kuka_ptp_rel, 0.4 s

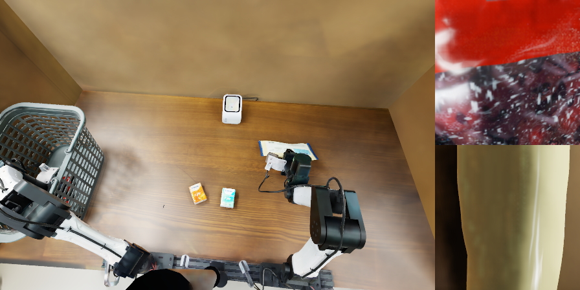R joints -1 107 37 41 1 -91, 452 -267 60, 87 -3 -49, 49 -1 87, 23. L joints 64 132 106 -66 -1 58, 189 646 38, -1 -1 -100, 9 -100 1, 95. Camera 16 -3 900, 47 4 -88, 8 -100 0

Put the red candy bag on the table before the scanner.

R: GRIP(0.0)
L: PTP_REL {A1 -0.87, A2 -8.78, A3 5.86, A4 -8.40, A5 1.30, A6 -1.22}
L: GRIP(55.2)
